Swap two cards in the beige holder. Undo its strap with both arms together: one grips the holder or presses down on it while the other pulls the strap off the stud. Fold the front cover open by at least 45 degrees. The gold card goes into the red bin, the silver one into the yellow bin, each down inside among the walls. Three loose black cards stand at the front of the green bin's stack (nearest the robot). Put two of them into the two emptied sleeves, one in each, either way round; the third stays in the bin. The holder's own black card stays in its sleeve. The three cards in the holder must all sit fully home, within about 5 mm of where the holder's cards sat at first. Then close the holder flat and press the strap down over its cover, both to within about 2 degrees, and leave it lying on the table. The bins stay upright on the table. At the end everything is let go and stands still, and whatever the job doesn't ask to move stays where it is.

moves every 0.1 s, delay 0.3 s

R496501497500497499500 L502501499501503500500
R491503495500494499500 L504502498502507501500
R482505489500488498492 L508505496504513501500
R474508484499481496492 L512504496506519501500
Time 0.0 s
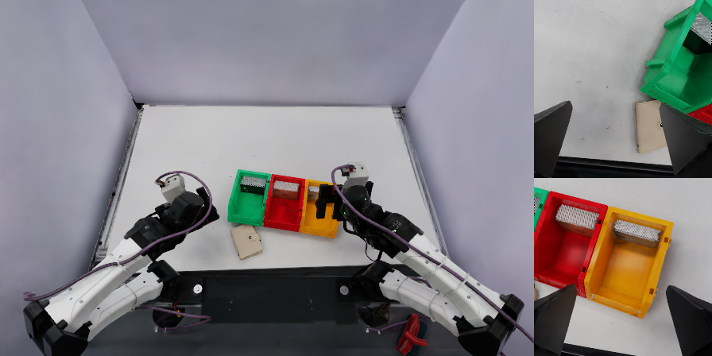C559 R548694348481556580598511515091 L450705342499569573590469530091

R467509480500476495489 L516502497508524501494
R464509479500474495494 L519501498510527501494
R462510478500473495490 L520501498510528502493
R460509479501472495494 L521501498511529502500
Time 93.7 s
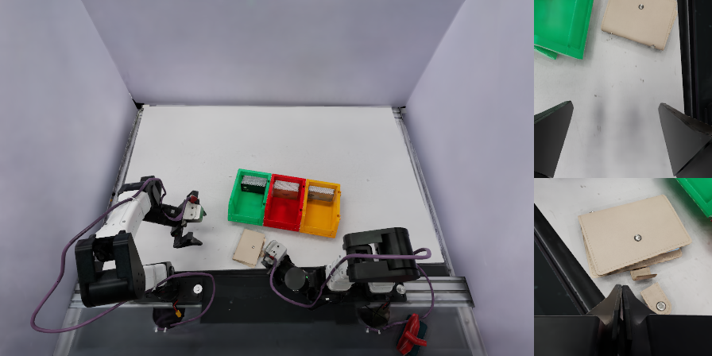C559 R497735314425537555559499581000 L452716332582557502501502400089

R489495501
R489495501
R490497501
R491498501
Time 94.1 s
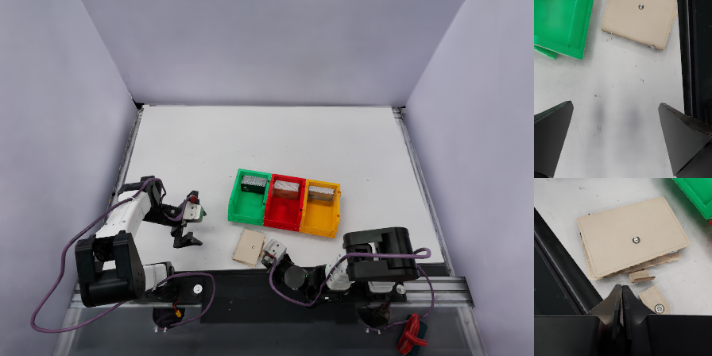C559 R496735314425537555559499581000 L452716332582557502501502400089

R491499501
R493500500
R494501500
R495502499
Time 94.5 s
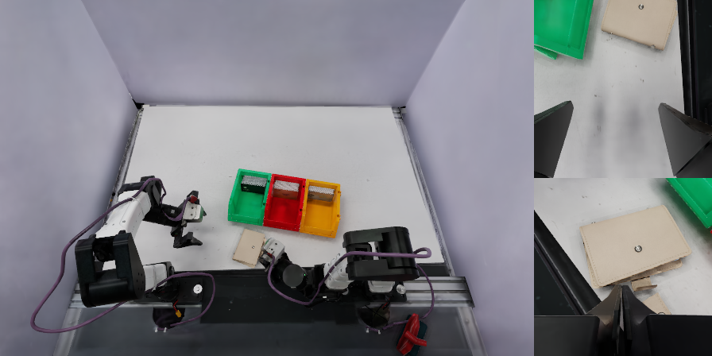C559 R494734315425536555559500581000 L452716332582557502501502400089

R495502499
R495502499
R496501499
R499501499
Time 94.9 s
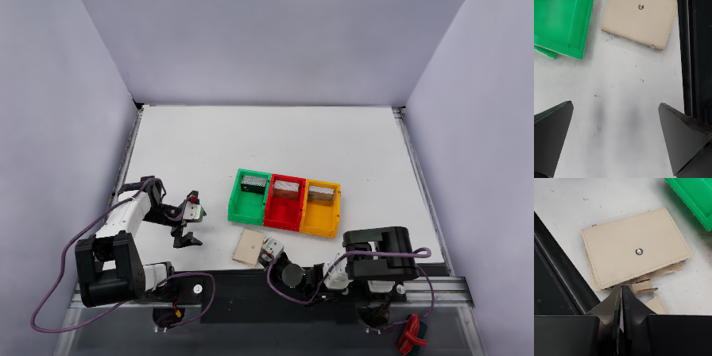C559 R494734315425536555559500581000 L452716332582557502501502400089

hold
hold
hold
R499498500
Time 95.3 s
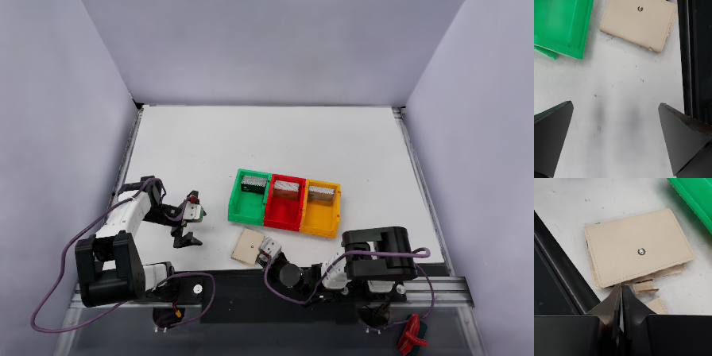C559 R493734315425537555559499581000 L452716332582557502501502400089

R499498500
R499499500
R499500500
R500501500
R500502500
R500502499
R500501499
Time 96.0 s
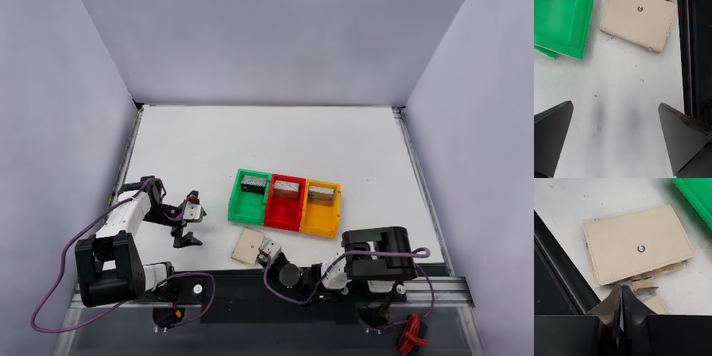C559 R493735315425538555559499581000 L452716332582557502501502400089

hold
hold
hold
hold
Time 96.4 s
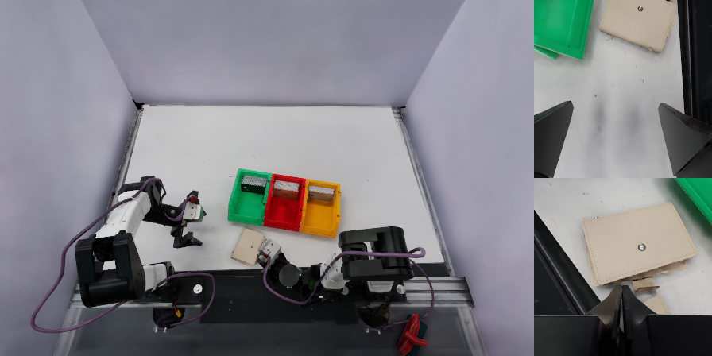C559 R493736315425538555559499581000 L452716332582557502501502400089

hold
R502501501
R502501501
R502501501
